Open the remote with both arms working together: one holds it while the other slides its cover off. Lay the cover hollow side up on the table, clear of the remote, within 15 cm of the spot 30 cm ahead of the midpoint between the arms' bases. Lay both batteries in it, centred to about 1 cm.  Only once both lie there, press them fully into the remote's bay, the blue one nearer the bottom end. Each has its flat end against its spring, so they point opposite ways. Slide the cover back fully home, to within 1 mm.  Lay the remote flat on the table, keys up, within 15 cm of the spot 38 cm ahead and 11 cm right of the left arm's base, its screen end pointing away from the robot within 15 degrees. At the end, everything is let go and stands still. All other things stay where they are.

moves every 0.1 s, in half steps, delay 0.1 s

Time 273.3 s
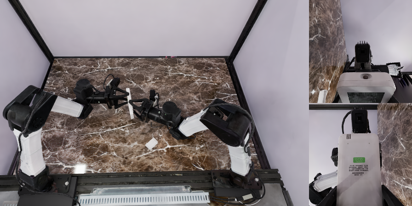C559 R477673350407501538501600498054 L475671362600501501501400502054

R500500500498500500524
R500500500500500500521
hold
L500506500
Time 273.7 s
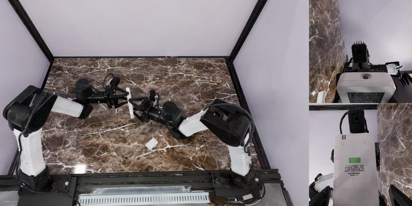C559 R477673350407501538500600497077 L475670362600500501500400500054

L500506500
L500506500
L500506500
L500504500
R521500492
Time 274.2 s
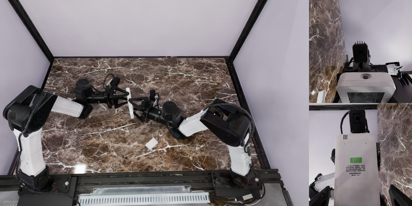C559 R477673350407501538500600497077 L475670362600500501500400502054

R542502484
R566500471
R577486466
R577486464511496494500 L500502498498498509490
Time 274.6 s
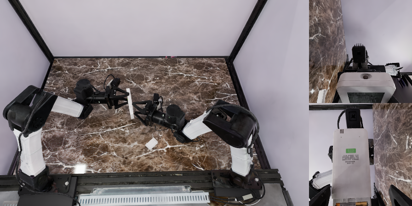C559 R484676345408505538504600494077 L475671362600501501501400504054

R568488460519492482500 L501508494493496518490
R551492457525486471500 L504516487487492529490
R540508455527484462500 L505526483481488538490
R534532455525484452500 L506544478474486546490
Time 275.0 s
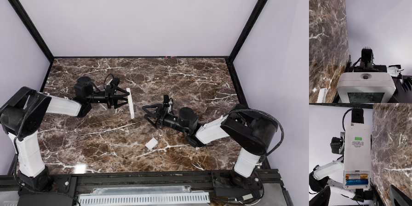C559 R494670339407508535510599506077 L475669361599510504510401506054

R536554454522484445500 L504560477469484551490
R536562454521484441500 L500566480468484553490
R535564452518484439500 L499560484470482553490
R535566450518484439500 L499550486472484553490
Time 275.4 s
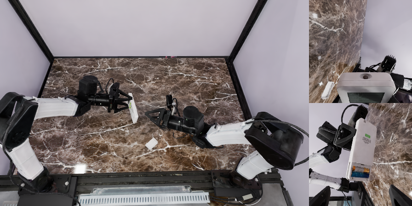C559 R499671334408522532530593520077 L477676357594534508532408521054

R537574448518484437500 L497544484474484552490
R534576446518484437500 L496542482474484552490
R535576450520486437500 L494542479472484553490
R536574454520488437500 L493542477471482551490
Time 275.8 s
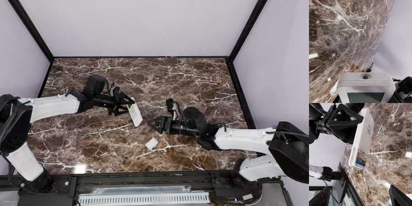C559 R503676327413541527548581533077 L478681354582556508551421534054

R535568458522488438500 L492540479471482551490
R532560465525488440500 L492544479469480551490
R529550470527488442500 L490548480467480551490
R525546473528488444500 L489558478464478554490
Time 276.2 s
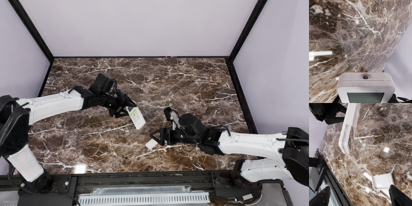C559 R508684319424560526564562545077 L479682352568573508563436543054

R523544473528490446500 L486570472460478557490
R524546475528490446460 L484570469460476557490
R524546477528490444460 L481566467462476556490
R524548479528492444460 L479562467462476556490
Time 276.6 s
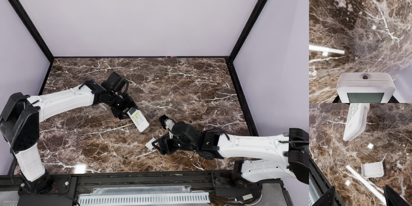C559 R510687313436571528571541557039 L480688349549587502572458555054

R527554480529492441485 L479558467462476556490
R526566485528492444491 L479560467464478556490
R521568494526494448500 L475558466465478552490
R517562503522496455500 L473554465469480547490
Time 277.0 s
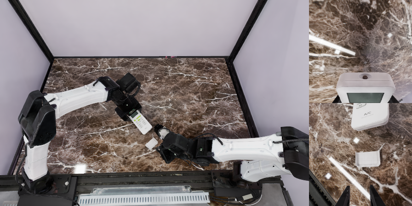C559 R511694309451581533573517566024 L481692347530595495574480564054

R514542507518500468500 L469544469474484536490
R507530513512502479500 L473542475481488528490
R503526516509502486500 L475540478484490522490
R499528515508502488500 L482542483487492517490
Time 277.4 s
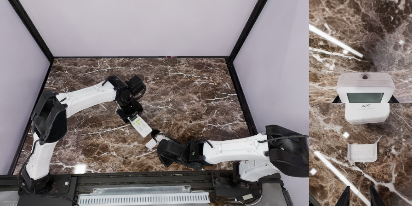C559 R513699309459584536573506568024 L479696345519598489572493569054

R495528515506502491500 L487542486489494515490
R491522516507502495500 L487542486489494515490
R489520516507502496500 L489542486489494515490
R489520516507502496500 L489542486489494515490
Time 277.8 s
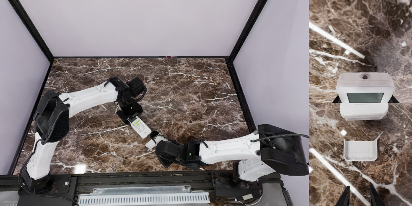C559 R512702309461585536572504569024 L479698344517598488572496569054

R493518516507504496500 L489538488490494512490
R494516513505504495500 L490530490490494510490
R496510513505504495500 L490526490492494510490
R498510513505504495500 L490524490492494510490
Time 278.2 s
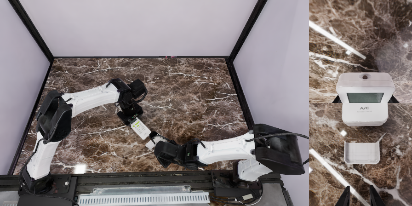C559 R512704309462585537572503569024 L479700344516598487572498570054

R498508513505504497500 L492524489492496510490
R498508511505504497500 L492524489492496510490
R498506511505502497500 L492522489491496508490
R497500507 L492514491493498505490
